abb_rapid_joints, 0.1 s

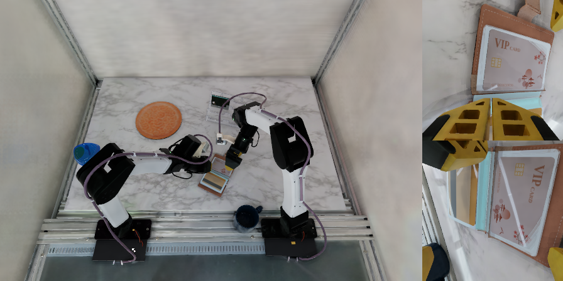R joints 24 120 85 -76 -33 -50, 246 -100 54, -49 38 -78, 75 -27 -61, 92. L joints -44 99 45 -1 17 -38, 239 -9 26, 18 -61 -78, -27 -79 55, 0. Camera -173 -10 954, 51 -1 -86, -1 -100 1
T_ROB_R: MoveAbsJ [24.0,119.8,84.8,-76.3,-33.1,-50.4], vmax, fine, tool0;
T_ROB_R: g_MoveTo 92.3;
T_ROB_L: MoveAbsJ [-44.2,98.8,45.3,-0.7,16.9,-38.0], vmax, fine, tool0;
T_ROB_L: g_MoveTo 0.0;

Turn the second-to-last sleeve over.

T_ROB_R: MoveAbsJ [23.8,121.0,84.7,-77.0,-33.0,-51.2], vmax, fine, tool0;
T_ROB_R: g_MoveTo 93.0;
T_ROB_L: MoveAbsJ [-44.5,101.4,45.0,2.2,16.5,-38.2], vmax, fine, tool0;
